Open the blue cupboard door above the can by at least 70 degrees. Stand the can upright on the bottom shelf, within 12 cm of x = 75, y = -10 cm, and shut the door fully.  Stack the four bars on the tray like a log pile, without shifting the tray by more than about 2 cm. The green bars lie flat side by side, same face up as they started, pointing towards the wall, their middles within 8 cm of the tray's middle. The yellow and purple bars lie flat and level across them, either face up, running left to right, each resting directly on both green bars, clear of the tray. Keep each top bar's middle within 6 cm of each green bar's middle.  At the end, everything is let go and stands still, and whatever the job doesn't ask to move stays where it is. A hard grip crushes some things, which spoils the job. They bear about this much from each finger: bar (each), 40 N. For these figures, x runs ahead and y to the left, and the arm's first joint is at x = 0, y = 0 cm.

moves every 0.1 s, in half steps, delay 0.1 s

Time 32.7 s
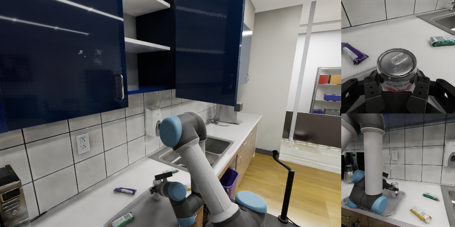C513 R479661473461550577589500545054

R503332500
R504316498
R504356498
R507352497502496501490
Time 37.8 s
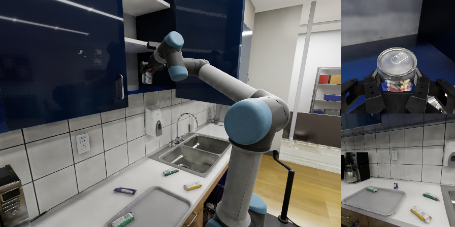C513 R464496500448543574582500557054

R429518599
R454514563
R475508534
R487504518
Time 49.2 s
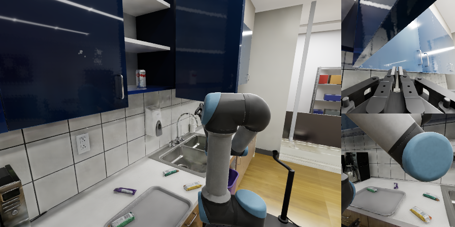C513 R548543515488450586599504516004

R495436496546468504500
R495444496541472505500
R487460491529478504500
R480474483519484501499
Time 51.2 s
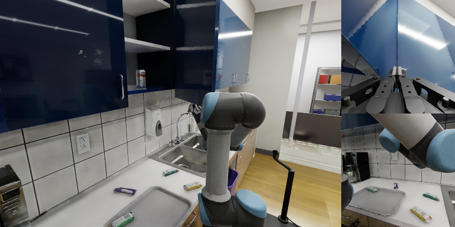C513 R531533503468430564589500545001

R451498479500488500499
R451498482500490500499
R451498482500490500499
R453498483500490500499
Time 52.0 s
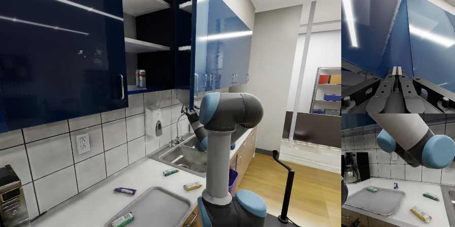C513 R520533499463430561585500553001

R449498493500488500499
R449498495502488501499
R452498495502490501499
R451498497502490501499
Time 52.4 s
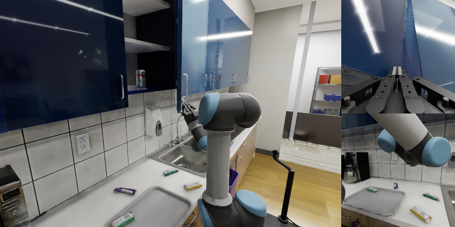C513 R514533498460430559582500557001

R451498499500490500499
R449498503500490500499
R448498504500490500499
R449498505500490500499
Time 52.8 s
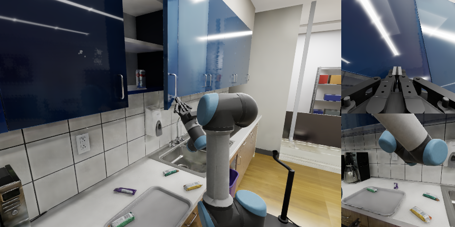C513 R508533498458429557580500560001

R449498505500490500499
R452498505500490500499
R462500505500492500499
R466500505500492500499
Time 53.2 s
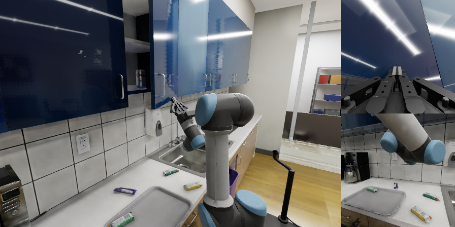C513 R502533498455429555578500563001

R468500507500492500499
R470498508500492500499
R471498509500492500499
R473498507500494500499
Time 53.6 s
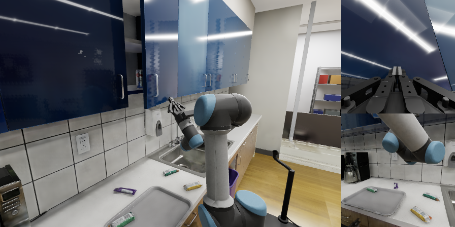C513 R499533499454429554576500565001

R475500507
R475500507500494500499
R478500506
R481500506
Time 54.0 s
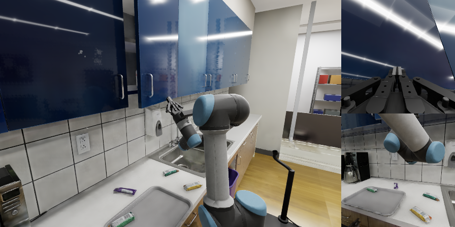C513 R496533500453429553574500567001

R482500504
R484500506500496500499
R485498504
R486498505
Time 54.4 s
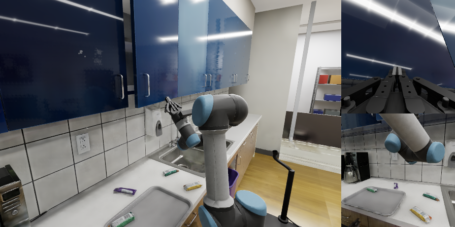C513 R494533501452429552573500568001

R488498503
R488500503500496500499
R489500502
R489500502
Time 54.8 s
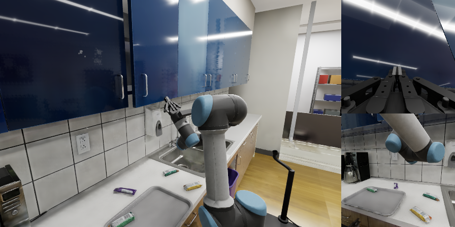C513 R493533501451429552573500568001

R489500502
R489498502
R489498502
R490498503500496500499
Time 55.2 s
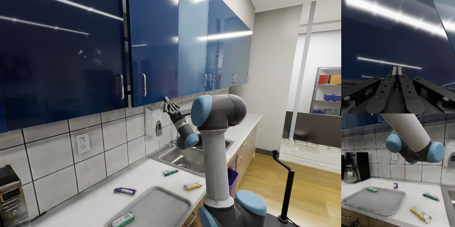C513 R492533502451429551572500569001

R490500503
R490500503
R490500503
R493500503
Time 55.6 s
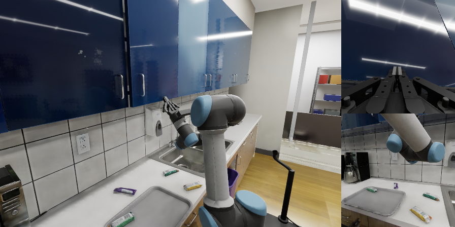C513 R491533502451429551572500570001

R494500501
R496500499
hold
hold
hold
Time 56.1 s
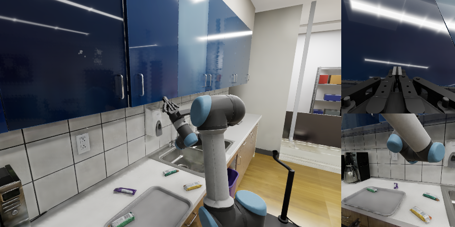C513 R490533502450429550571500570001

hold
R499498502
hold
R498500503
hold
R498500503
hold
R498500503
hold
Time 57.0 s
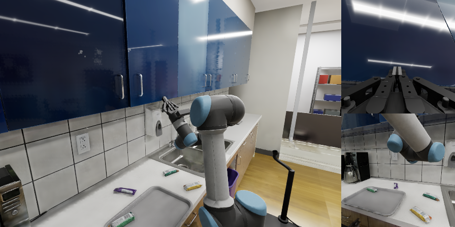C513 R489533503450429550571500570001

R498500503
hold
R498500503
hold
R498500503
hold
R498500503
R498500503
hold
R498500503
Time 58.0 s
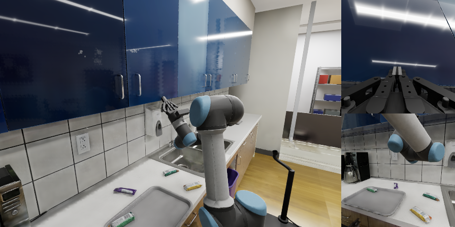C513 R488533503450429550571500571001

R500500500
hold
R501500498
R504500498
R505500496
R506500495
R506500495
R510500493
R513498492
R517498490
R517498490
